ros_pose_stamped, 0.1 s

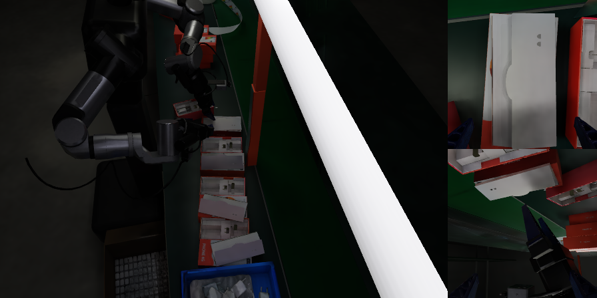R 234 -253 247, 40 68 -62, -87 50 -1, 79. L 302 -90 138, 43 -5 -90, -11 -99 0, 87. Camera 181 -1111 1177, 10 61 -78, 99 -16 0
right_pose: {position: {x: 0.2340, y: -0.2528, z: 0.2474}, orientation: {x: -0.450, y: 0.778, z: 0.217, w: 0.381}}
right_gripper: {position: 0.0791}
left_pose: {position: {x: 0.3022, y: -0.0904, z: 0.1383}, orientation: {x: 0.974, y: -0.052, z: 0.219, w: 0.013}}
left_gripper: {position: 0.0873}

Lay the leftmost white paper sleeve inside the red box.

right_pose: {position: {x: 0.2339, y: -0.2528, z: 0.2473}, orientation: {x: -0.449, y: 0.778, z: 0.217, w: 0.382}}
right_gripper: {position: 0.0800}
left_pose: {position: {x: 0.3151, y: -0.0916, z: 0.1192}, orientation: {x: 0.980, y: -0.057, z: 0.193, w: 0.012}}
left_gripper: {position: 0.0884}
